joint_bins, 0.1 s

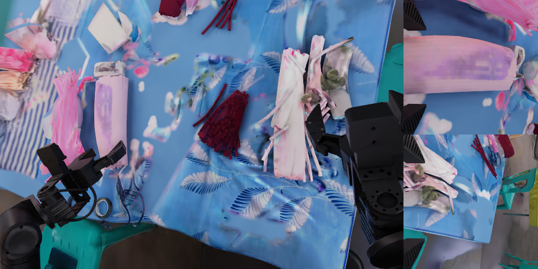R joints 3 -13 -9 -145 -33 82 -10, 484 -230 155, 80 14 -59, 16 -99 -1, 108. L joints 23 36 26 -127 71 61 35, 413 411 44, 63 14 -76, 21 -98 0, 106. Camera 302 -197 720, 19 41 -89, 7 -91 -40

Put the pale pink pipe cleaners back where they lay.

128 128 128 128 128 128 128 255 129 128 127 129 126 126 127 250
